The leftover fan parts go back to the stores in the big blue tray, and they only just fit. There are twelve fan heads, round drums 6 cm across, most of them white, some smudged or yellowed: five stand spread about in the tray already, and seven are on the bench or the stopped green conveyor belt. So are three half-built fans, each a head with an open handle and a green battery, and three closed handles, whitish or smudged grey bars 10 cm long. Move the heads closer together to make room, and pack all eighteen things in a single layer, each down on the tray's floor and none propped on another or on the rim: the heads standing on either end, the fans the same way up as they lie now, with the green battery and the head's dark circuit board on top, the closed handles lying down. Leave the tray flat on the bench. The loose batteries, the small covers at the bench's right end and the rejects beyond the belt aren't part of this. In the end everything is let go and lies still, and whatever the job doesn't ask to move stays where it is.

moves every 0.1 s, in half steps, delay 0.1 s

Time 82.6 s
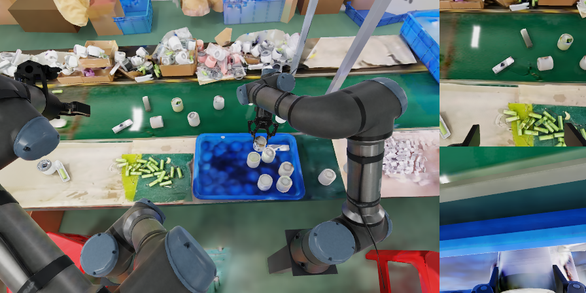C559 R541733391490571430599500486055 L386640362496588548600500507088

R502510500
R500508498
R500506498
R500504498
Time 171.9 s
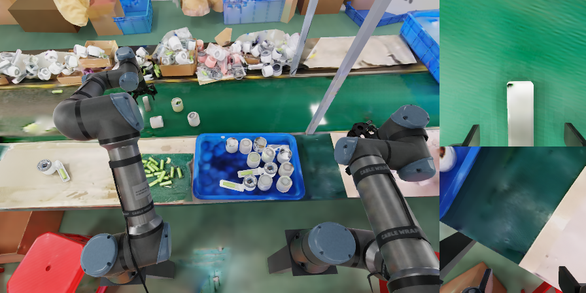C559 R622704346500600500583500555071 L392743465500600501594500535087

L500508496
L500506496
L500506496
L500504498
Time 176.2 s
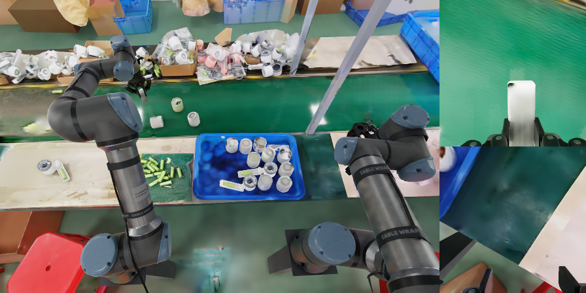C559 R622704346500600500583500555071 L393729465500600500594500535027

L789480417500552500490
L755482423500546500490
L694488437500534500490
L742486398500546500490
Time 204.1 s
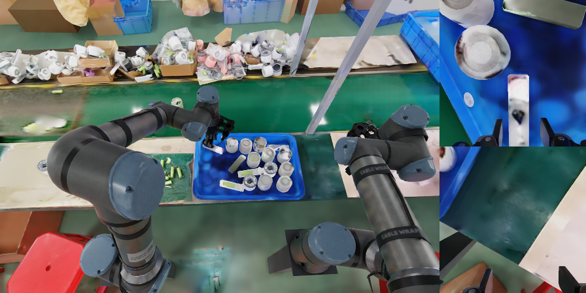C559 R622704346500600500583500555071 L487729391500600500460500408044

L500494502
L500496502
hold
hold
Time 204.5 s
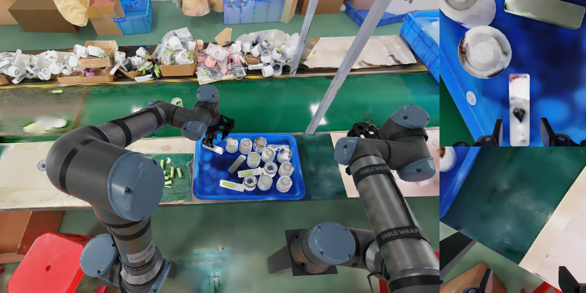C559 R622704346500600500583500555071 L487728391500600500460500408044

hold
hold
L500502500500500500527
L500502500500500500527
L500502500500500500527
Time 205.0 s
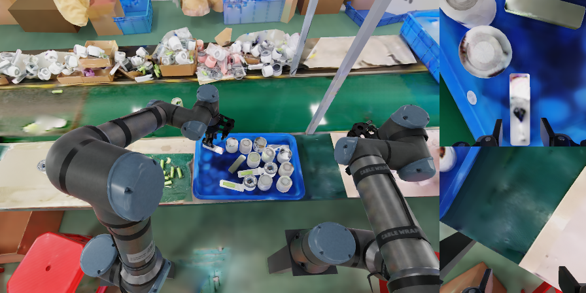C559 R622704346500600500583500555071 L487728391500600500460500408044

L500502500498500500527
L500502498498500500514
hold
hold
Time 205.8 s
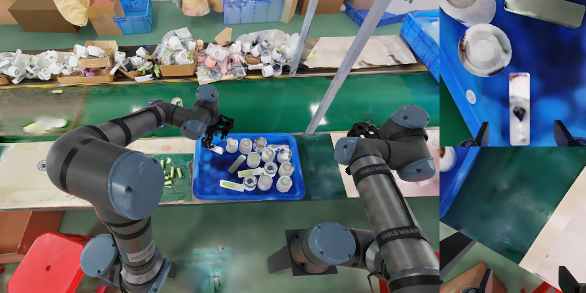C559 R622704346500600500583500555071 L485728392502600498461499408070

L369514580476470465500
L332512598475462454500
L299506610477456445500
L271496617482448435500
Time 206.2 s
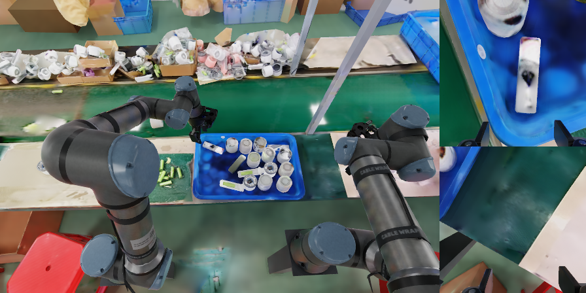C559 R622704346500600500583500555071 L469730402518598489473495404070

L316494591487458447500
L300484590493454444500
L284476587499452444500
L260468586506448440500
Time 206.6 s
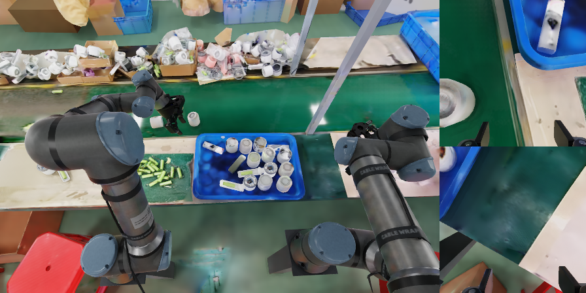C559 R622704346500600500583500555071 L444729414543590490490494401070

L308472567507458454500
L302468560511456455500
L313466549512458461500
L323466542514460465500
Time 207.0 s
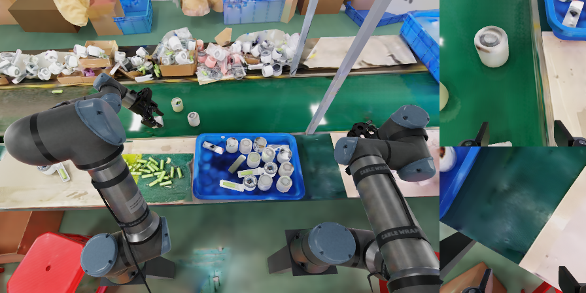C559 R622704346500600500583500555071 L420726422561579503508497400070

L356472531512468473500
L401480520509478481500
L439488512505488488500
L468494506502494494500
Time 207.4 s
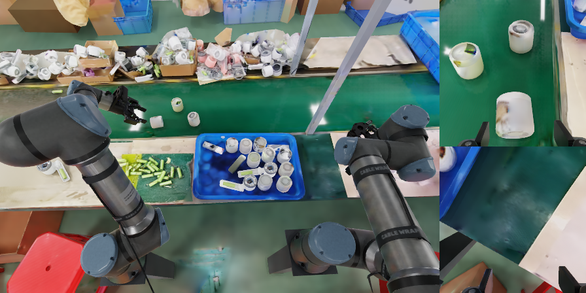C559 R622704346500600500583500555071 L403723426569571514521499402070

L484496503
L494498502
hold
hold
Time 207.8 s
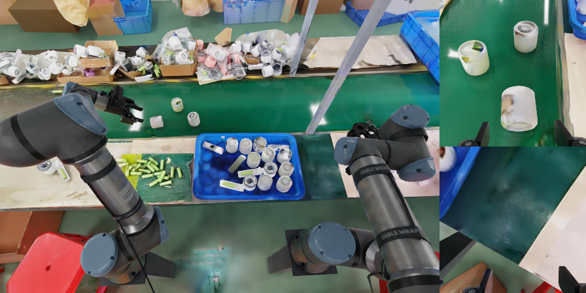C559 R622704346500600500583500555071 L401722426569571515522499402070

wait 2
L514522505
L541572512
L573618516
L583632513
L570606508
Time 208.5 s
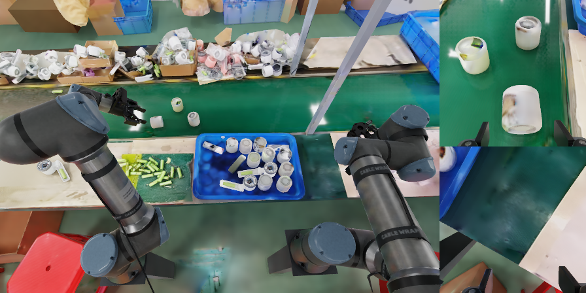C559 R622704346500600500583500555071 L406731428569571515522500402070

L548572503
L528540500
L516520499
L508508498
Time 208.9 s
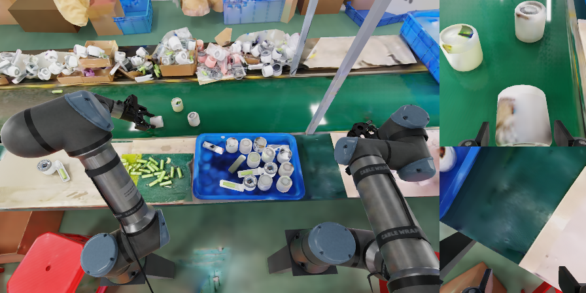C559 R622704346500600500583500555071 L412740429569571515522500402070

hold
L498494500
L494492500
L494492500
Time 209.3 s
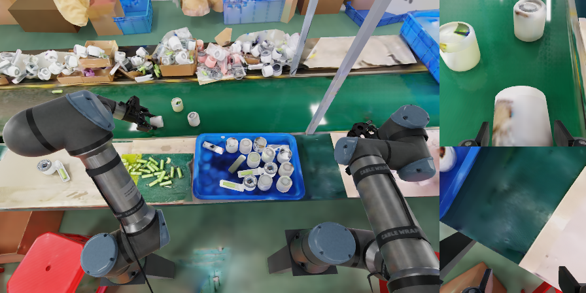C559 R622704346500600500583500555071 L413741429569571515522499402070

L494492502
L494492502
L496494504
L498498502
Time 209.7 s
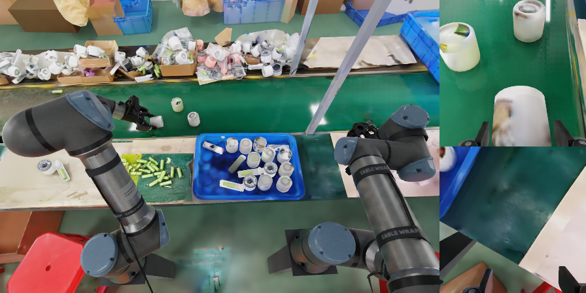C559 R622704346500600500583500555071 L412740428569570515522499402070

hold
hold
hold
hold
L502502500500500500468
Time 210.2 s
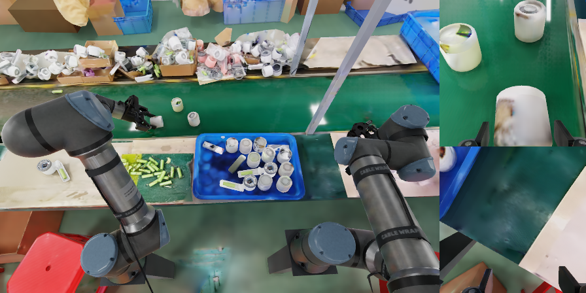C559 R622704346500600500583500555071 L412740429569571515522500402070

L502502498500500500468
L502502498500500500468
hold
L502490498500500500482
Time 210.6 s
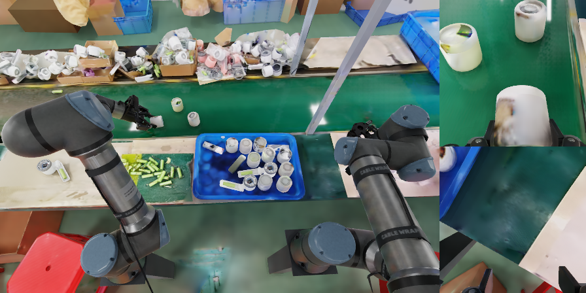C559 R622704346500600500583500555071 L412740429569571516522500402056

L502478498500500500483
L500466498495500514483
L498456500494500528490
L498462500494500528490
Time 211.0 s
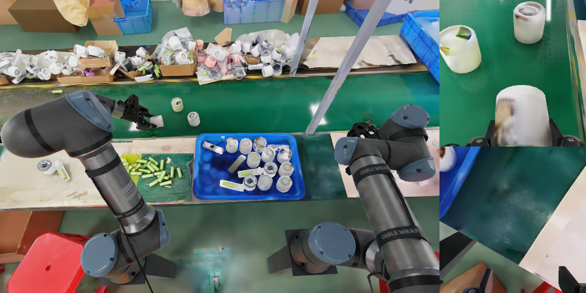C559 R622704346500600500583500555071 L413738428567573515522499402056

L496460502492500538490
L494458502492500542490
L494464502494500536490
L494460502492500542490
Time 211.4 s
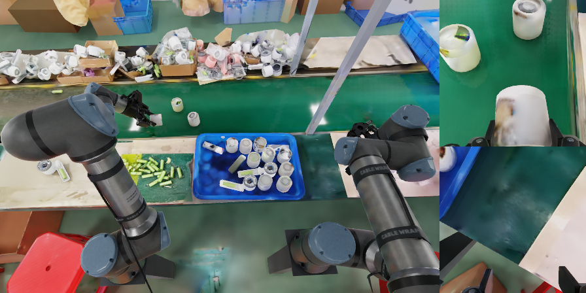C559 R622704346500600500583500555071 L412733428555583512522499402056

L494458504491500546490
L496464504494500538490
L496460504492500542490
L496456502491500544490
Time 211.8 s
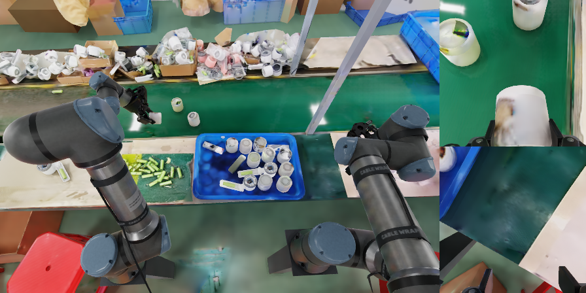C559 R622704346500600500583500555071 L412730428541591508522499402056

L496462502494500538490
L496458502492500542490
L494456502491500546490
L496462502494500538490
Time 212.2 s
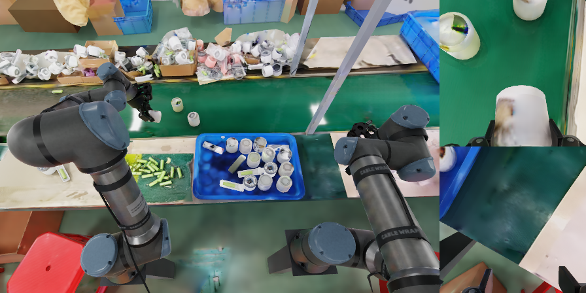C559 R622704346500600500583500555071 L411725428525597505522499402056

L494458502492500542490
L494456502491500544490
L496462502494500538490
L496470502494500528490
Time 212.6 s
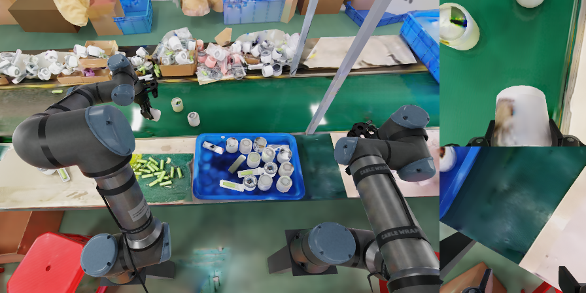C559 R622704346500600500583500555071 L411721428507600501522499402056

L498480502497500516490
L498486502500500508490
L500492502
L500494502
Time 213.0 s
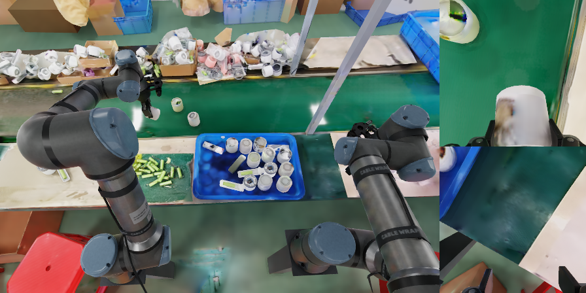C559 R622704346500600500583500555071 L411719428501600500522500402056

L500494502
L500496500
hold
hold
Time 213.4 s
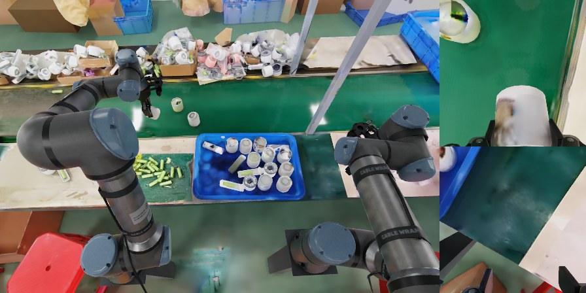C559 R622704346500600500583500555071 L411719428500600500522500402056

hold
L510504493498500502490
L543508477496506506490
L591512447489512513490
L644516410485520523490
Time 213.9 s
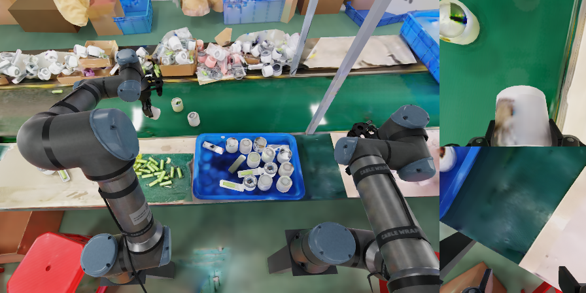C559 R622704346500600500583500555071 L413719427499600499521500402056

L690518369482530535490
L723518329483538545490
L679514356488532539490
L683508329491538546490
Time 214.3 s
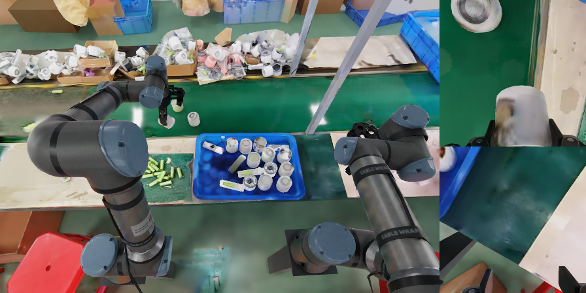C559 R622704346500600500583500555071 L436721412484598493509495401056

L680502306495544552490
L640500340497536542490
L643494316503544548490
L634486302509550553490
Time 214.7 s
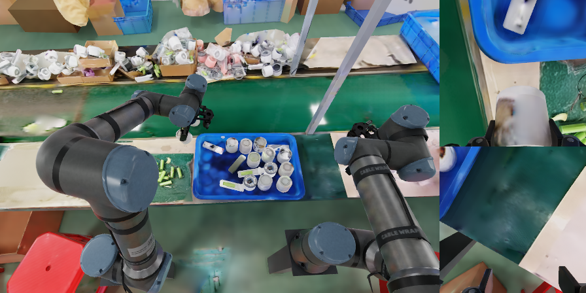C559 R622704346500600500583500555071 L456721391465594495494493400056

L631480281515558557490
L599482326513546545490
L586476329519548543490
L574472340522548539490
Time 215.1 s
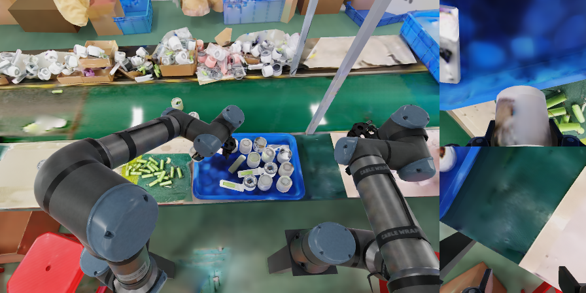C559 R622704346500600500583500555071 L471719368447584509475494403056

L565470348526548536490
L554472365524546531490
L538476396521536523490
L524484431513524515490
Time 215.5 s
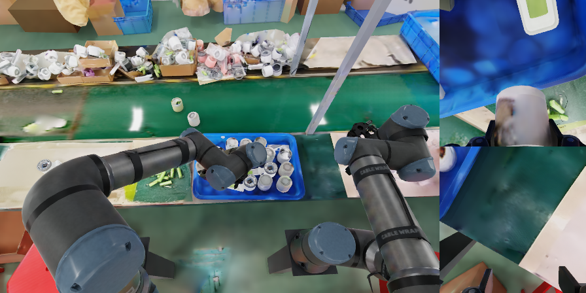C559 R622704346500600500583500555071 L478716351439574528457498410056

L512490459508514508490
L505496478504508504490
L503498490
L500500496
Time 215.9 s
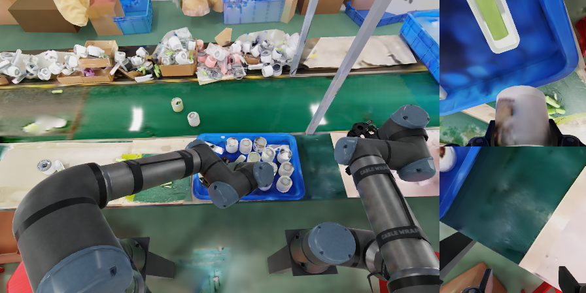C559 R622704346500600500583500555071 L480714346438571534452500412056

hold
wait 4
L500512500
L500524500
L500536500
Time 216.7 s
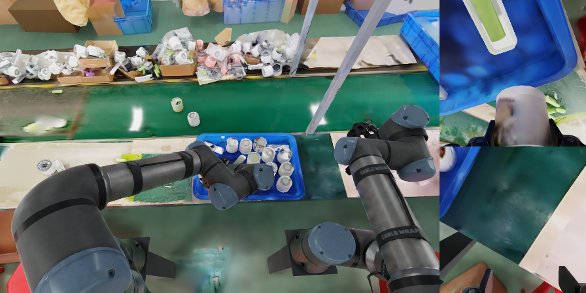C559 R622704346500600500583500555071 L480715346439571534451500413056

L500546498
L500548498
L500548498
L500546498
